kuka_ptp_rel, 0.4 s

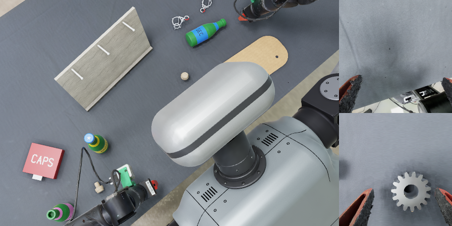R joints 8 100 -69 -40 -44 50, 383 -498 36, 41 0 -91, -1 -100 0, 62. L joints 6 125 -20 54 88 -87, 145 182 57, 6 -25 -97, -23 -95 23, 84. Camera 90 121 1064, 18 -15 -97, -64 -76 0

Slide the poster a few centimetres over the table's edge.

R: PTP_REL {A1 4.44, A2 -0.87, A3 6.32, A4 9.18, A5 -12.25, A6 -0.23}
R: GRIP(75.9)
